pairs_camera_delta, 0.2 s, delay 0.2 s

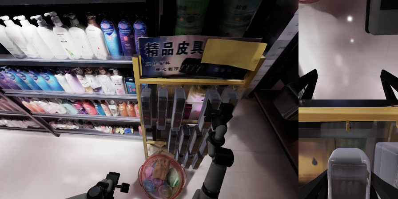R 310 13 647, 9 -82 57, 100 5 -8, 49. L -212 526 813, 6 64 77, -15 77 -62, 90. Base. Camera 1511, -4 -64 -77

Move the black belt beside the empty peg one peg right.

R: position x=-1 y=+0 z=-1 grip=+15 | base forward=+0 left=+0 turn_left=+0.0
